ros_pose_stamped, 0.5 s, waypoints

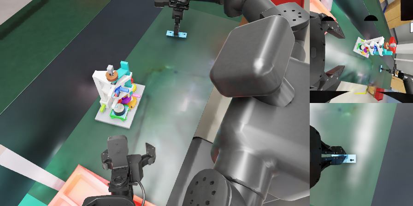R 458 -606 43, -1 0 -100, 29 -96 0, 6. L 297 137 191, 40 -58 -71, -82 -57 0, 108. Camera 101 321 886, 25 -46 -85, -88 -47 0
right_pose: {position: {x: 0.4582, y: -0.6063, z: 0.0431}, orientation: {x: -0.989, y: -0.147, z: 0.004, w: 0.002}}
right_gripper: {position: 0.0060}
left_pose: {position: {x: 0.2967, y: 0.1370, z: 0.1907}, orientation: {x: 0.820, y: -0.428, z: 0.337, w: 0.175}}
left_gripper: {position: 0.1078}

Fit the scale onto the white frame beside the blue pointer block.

right_pose: {position: {x: 0.4530, y: -0.5927, z: 0.0627}, orientation: {x: -0.989, y: -0.149, z: -0.006, w: 0.002}}
right_gripper: {position: 0.0000}
left_pose: {position: {x: 0.2967, y: 0.1377, z: 0.1915}, orientation: {x: 0.820, y: -0.428, z: 0.337, w: 0.174}}
